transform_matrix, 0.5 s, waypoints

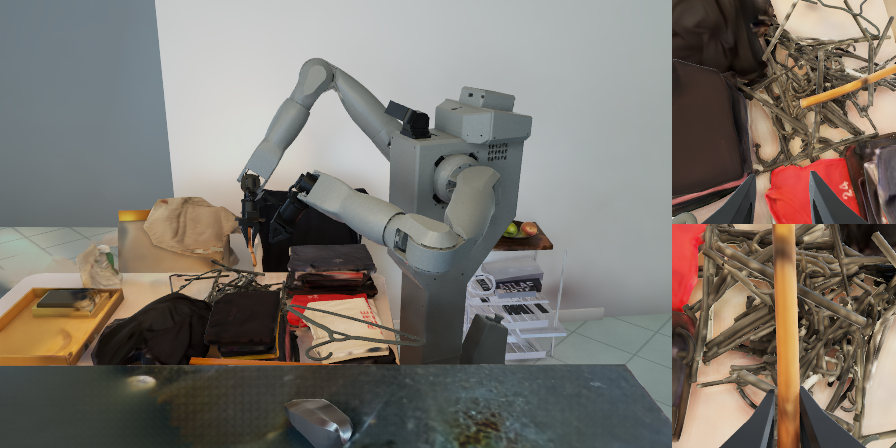R 576 -248 199, 14 42 -90, 99 -15 8, 14. L 562 17 325, 41 -43 -81, -51 -84 19, 32. Base. Head -6 64. Camera 983 1616 963, -34 -88 -34, -93 36 0
right matrix: 0.103 0.985 0.138 0.576 0.894 -0.153 0.422 -0.248 0.437 0.080 -0.896 0.199; gripper: 0.014
left matrix: 0.755 -0.514 0.406 0.562 -0.338 -0.837 -0.430 0.017 0.561 0.188 -0.806 0.325; gripper: 0.032
base: 0.000 0.000 0.000
head: -0.103 1.108

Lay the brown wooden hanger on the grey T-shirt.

right matrix: -0.006 0.998 0.055 0.526 0.892 -0.020 0.452 -0.240 0.453 0.052 -0.890 0.205; gripper: 0.000
left matrix: 0.757 -0.522 0.393 0.560 -0.347 -0.831 -0.436 0.012 0.554 0.193 -0.810 0.325; gripper: 0.033
